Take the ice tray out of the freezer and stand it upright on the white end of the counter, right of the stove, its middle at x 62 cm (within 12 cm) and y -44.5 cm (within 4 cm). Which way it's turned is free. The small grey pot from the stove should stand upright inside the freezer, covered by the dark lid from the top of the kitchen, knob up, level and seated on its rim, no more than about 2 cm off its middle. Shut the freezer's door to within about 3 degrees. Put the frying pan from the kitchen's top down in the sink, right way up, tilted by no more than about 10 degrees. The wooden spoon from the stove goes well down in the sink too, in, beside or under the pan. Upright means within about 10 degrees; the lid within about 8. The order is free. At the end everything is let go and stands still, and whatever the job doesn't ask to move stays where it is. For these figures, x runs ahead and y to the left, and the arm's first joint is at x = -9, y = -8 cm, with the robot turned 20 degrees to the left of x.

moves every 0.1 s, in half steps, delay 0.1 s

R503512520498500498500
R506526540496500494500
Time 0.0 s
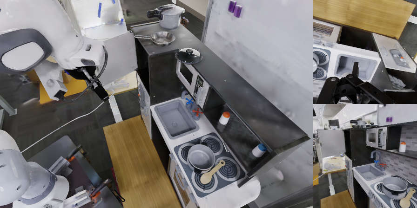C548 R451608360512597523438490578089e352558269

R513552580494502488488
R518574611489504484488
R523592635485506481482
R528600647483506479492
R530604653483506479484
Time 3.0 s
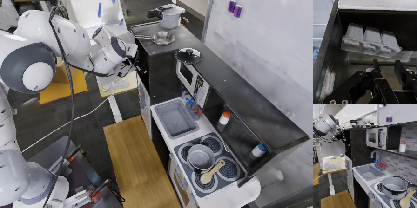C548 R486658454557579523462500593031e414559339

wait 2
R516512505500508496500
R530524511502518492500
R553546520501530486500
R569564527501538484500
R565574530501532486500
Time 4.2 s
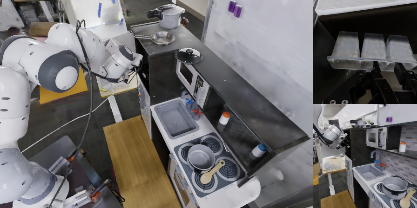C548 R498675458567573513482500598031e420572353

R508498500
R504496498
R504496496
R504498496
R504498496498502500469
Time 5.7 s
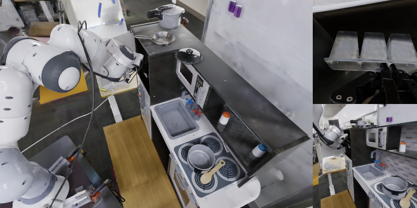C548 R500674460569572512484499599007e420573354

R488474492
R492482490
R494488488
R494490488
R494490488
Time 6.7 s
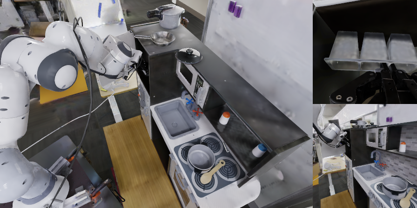C548 R498670460569572511483500599007e418571353

R500502496
hold
hold
hold
hold
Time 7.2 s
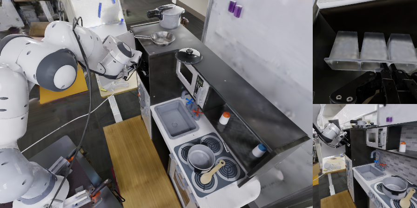C548 R498670459568572511484501599007e418570352

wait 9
R488498500500494500494
R474496499500486502494
R460494496498480502494
R452492488498476502494
R433486481498468504494
R415484475498458504494
R401480468496452506494
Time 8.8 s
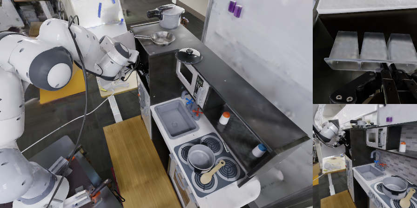C548 R490669460564574520471500596007e416567349

R390480460494448506494
R382478450494444508494
R376476443494442508494
R408484405492456508494
R445492372492474508494
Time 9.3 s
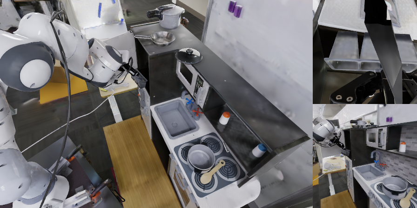C548 R470666456550578538440499580007e411558339

R502504340492500508494
R541512322492518508494
R569514317492532508494
R581514319494538506494
R585512323494540506494
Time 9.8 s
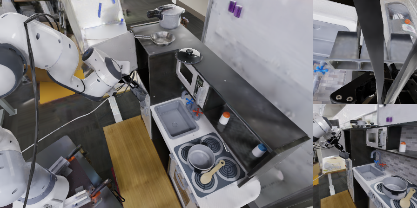C548 R475668429547582532443500582007e406550326

R585508325496542504494
R586504327496546504494
R588500327498546502494
R590494329498550500494
R592492328498550500494
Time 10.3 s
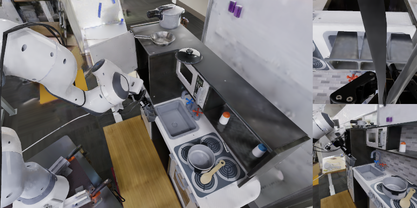C548 R493670396552584516467502594007e404548317

R592488330498554498494
R592486332498554498494
R592486332498556496494
R594486334498556496494
R598484336498556496494
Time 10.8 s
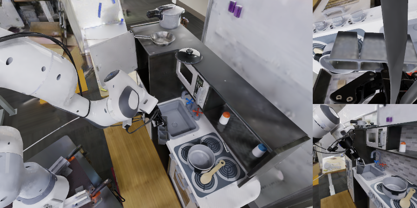C548 R512668363555584497498505600007e404547312

R604484340498556496494
R608484342498554496494
R610490344498554496494
R618504347498554494494
R626514351496554494494
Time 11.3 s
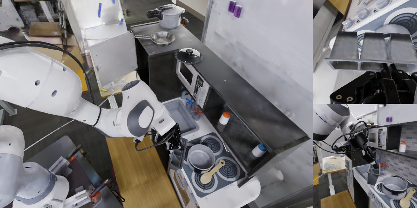C548 R529664331552582478530506595007e408548308

R641534363496554490494
R651550372496554488494
R664572390493554484494
R672590403493552482494
R677604423491548480494
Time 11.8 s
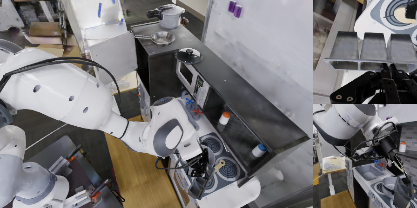C548 R550668304547579460559505580007e424555310

R678612435491546478494
R646608456491534480494
R613600472493524484494
R576580487494514488494
R550558492496510492494
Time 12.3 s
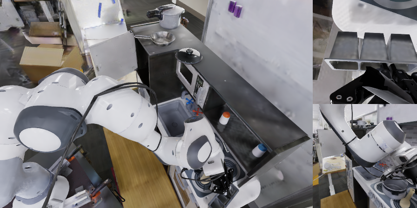C548 R572687294543574448575502566007e446575316

R534530497496506492494
R526510499496504494494
R522500499498504494494
R518498499498504494494
R514500499498504496494
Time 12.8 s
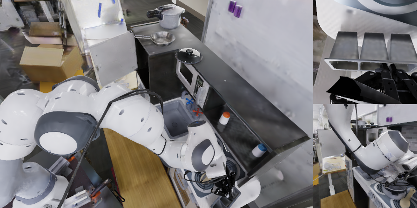C548 R575692294543573447576501564007e450581317

R512502500498504496494
R510504500496504496521
R508504500496502498521
R504502502496502498520
R502500502498500500510
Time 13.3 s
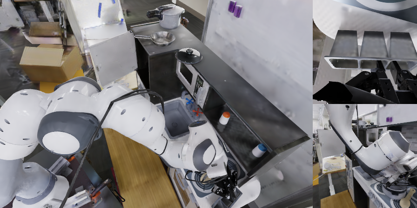C548 R577692293544572446577500563023e451582318

hold
hold
hold
hold
hold
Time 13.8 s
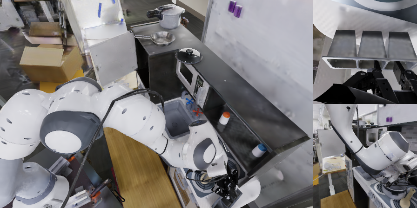C548 R577692294544571445578501563028e451582319

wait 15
R485482517
R473462531
R432442561507488514500
R395428584509476526500
R358426601516464541500
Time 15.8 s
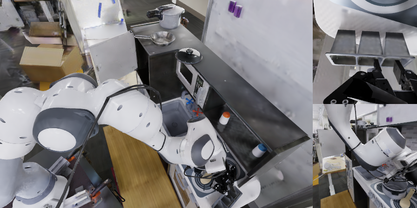C548 R574688299544574448575502566028e447578318

R334428608518454549500
R330434616520440551500
R336442618520430549500
R371458623517418535508
R407472628517410523508
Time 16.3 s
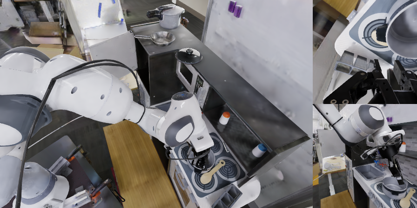C548 R549676323534590472545511589030e431560312

R451488624516408509512
R482500619518410499506
R503506590516428493507
R512508566512446494500
R515508533508468494500
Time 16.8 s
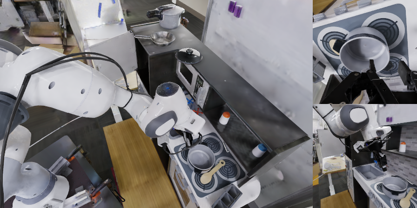C548 R539673346535594501490503599044e423554309

R519508515506484496500
R518508505504496496500
R518508503
R516510503
R516510503
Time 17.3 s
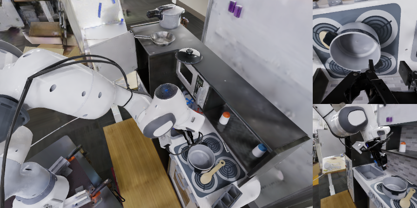C548 R539672349536593506479502598045e423554308

R514510501
R514506499
R512502498
R510498498
R508496500
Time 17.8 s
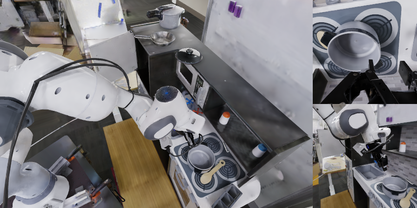C548 R540674349537593507479501598045e425555308

R504496502
hold
hold
hold
hold
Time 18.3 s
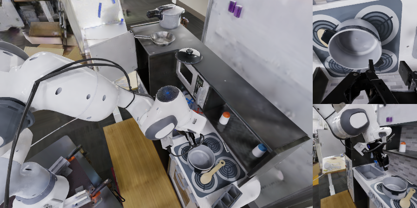C548 R541673349537592507480500598045e425555308

hold
hold
hold
hold
hold
hold
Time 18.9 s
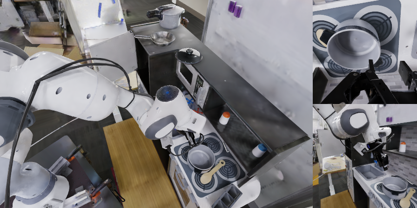C548 R541674350537593507480500598045e425555308

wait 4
R500506498504494492500
R498512496505488484500
R496524494509482472500
R490534488513476465500
R486544489515474461500
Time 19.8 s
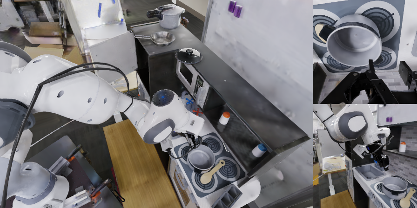C548 R542675349544589511476500597045e426556308

R486546493514472459500
R496550500513474463500
R506552508511476468500
R525556517505484478500
R541560520503488486500
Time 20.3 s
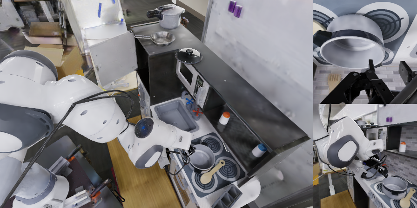C548 R542684348559577525463499593045e434562311

R549550520502494490500
R553538520502496490500
R542522512502498490500
R530510507502498492500
R520500501500498492500
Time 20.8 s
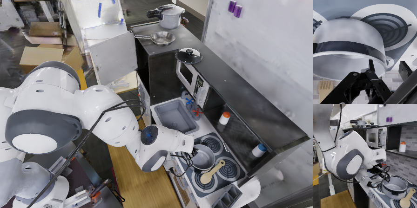C548 R547693352560575527460499592045e442570314

R514494497500498492500
R510492496500498492500
R508494496502500494500
R504498496502500496460
R502500498502500498460
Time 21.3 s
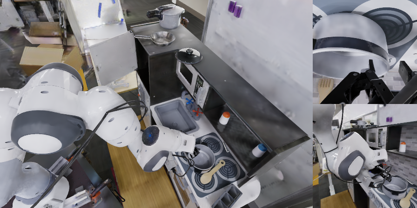C548 R549693352562574527459500591044e443571314

R500500500500500498460
R500500500500500500469
R498500500500500500480e502500490
R498500502500500500490
R496478502500500500494
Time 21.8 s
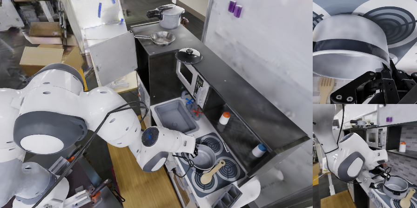C548 R550693352563573527459501591006e444572314

R494454498500500502494
R494436494500500502494
R492424490
R488438490
R482458491
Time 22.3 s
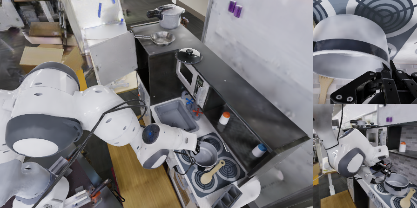C548 R551687353564572528460500591006e442569312

R480476493
R480488495
R482492495
R486492493
R488490492
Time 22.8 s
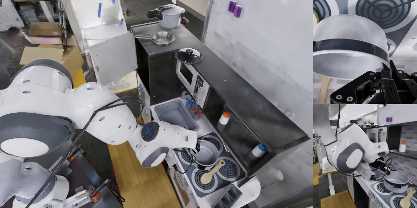C548 R550684352563572528459500591006e440567311

R492490494
R494492498
R496496502
hold
R502504502
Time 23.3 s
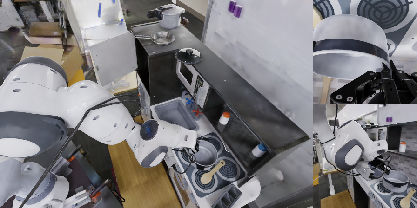C548 R549682351562573527459501591006e438565310

R504504502
R504504500
R504504500
R504504500
R504502500
R504502500
R504502500
R504502500
R504502502
R504502502
R504502502
R504500502
R506500502
R506498502
R504498502
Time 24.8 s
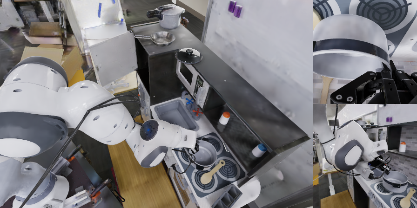C548 R548683351562574527459500591006e438565310

hold
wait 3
R482492511498502502494
R465486521498504504494
R433474541494508510494
R404462556493510514494
